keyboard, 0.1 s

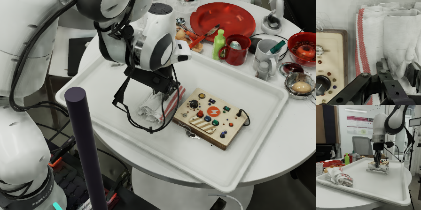R 12 974 868, 1 100 0, -83 1 55, 24. Camera 1024, 0 76 65, 100 0 0

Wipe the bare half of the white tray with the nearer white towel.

> a9 w2 x24
